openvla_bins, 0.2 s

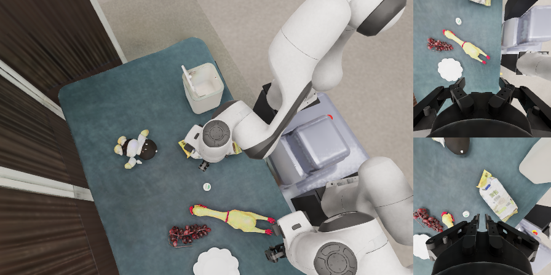R 15 74 1002, -3 26 97, 54 -81 23, 15. L 230 306 801, 1 27 96, 92 -37 9, 85. Camera 1141, 1 -27 -96

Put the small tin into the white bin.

125 150 129 127 131 138 168 128 128 128 128 128 128 255
